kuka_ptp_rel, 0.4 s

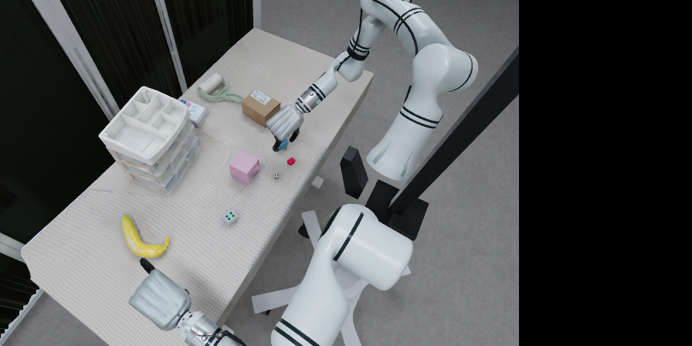R joints 53 -69 -10 -86 -116 48 0, 313 -150 62, -26 7 -96, 29 96 0, 51, tips -19 89 124, -34 131 143, -33 83 87, -45 85 69, -60 80 59. L joints -2 -66 0 -92 91 90 6, 303 402 181, 50 -30 -81, 85 1 53, 105, tips -9 67 142, 4 160 146, 14 81 85, 30 86 76, 47 83 69. Camera 31 413 915, 29 -42 -86, -83 -56 0

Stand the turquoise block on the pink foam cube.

R: PTP_REL {A1 2.62, A2 -0.77, A3 -2.19, A4 7.25, A5 -2.04, A6 4.04, A7 10.19}
R: GRIP(58.3)
